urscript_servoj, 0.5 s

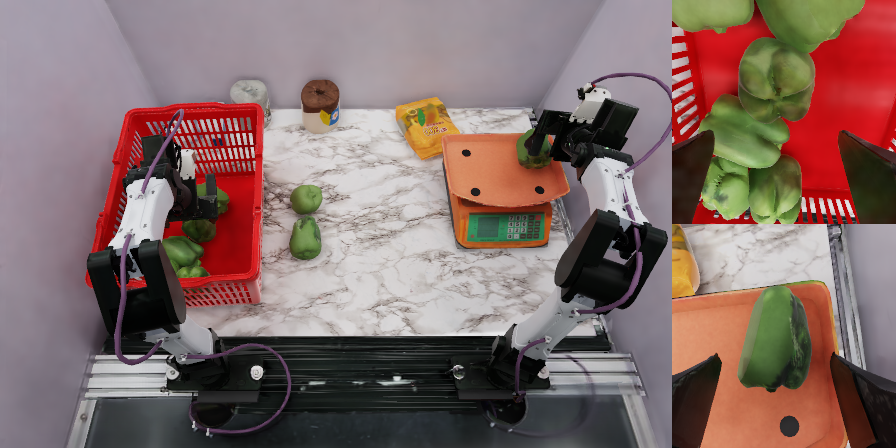R joints -24 101 82 -13 -19 -7, 481 -457 202, 85 -2 -52, -7 -99 -8, 92. L joints 13 91 68 -44 1 6, 328 383 120, 39 7 -92, 11 -99 -3, 101. Camera -159 45 959, 49 0 -87, 0 -100 0
servoj([-0.4160, 1.7690, 1.4237, -0.2337, -0.3303, -0.1160]) # right
rq_move(30) # right
servoj([0.2278, 1.5805, 1.1896, -0.7667, 0.0238, 0.1071]) # left
rq_move(9) # left

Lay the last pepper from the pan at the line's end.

servoj([-0.3705, 1.9395, 1.4072, -0.0753, -0.2909, -0.1145]) # right
rq_move(32) # right
rq_move(7) # left
